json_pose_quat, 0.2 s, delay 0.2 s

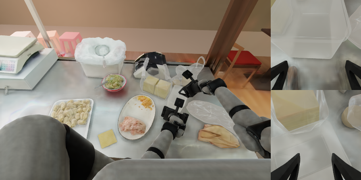R 646 -231 90, 51 42 -75, 64 -77 1, 49. L 532 -174 29, 79 -35 -51, -42 -91 -2, 89. Base. Camera 65 61 681, 71 0 -71, 0 -100 0
{"right": {"position": [0.646, -0.231, 0.090], "rotation": [0.116, -0.880, -0.319, -0.333], "gripper": 0.049}, "left": {"position": [0.532, -0.174, 0.029], "rotation": [0.098, 0.846, -0.194, 0.487], "gripper": 0.089}, "base": [0.000, 0.000, 0.000]}

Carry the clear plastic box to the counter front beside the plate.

{"right": {"position": [0.640, -0.235, 0.083], "rotation": [0.111, -0.888, -0.314, -0.317]}, "left": {"position": [0.530, -0.180, 0.015], "rotation": [0.084, 0.856, -0.158, 0.485]}}
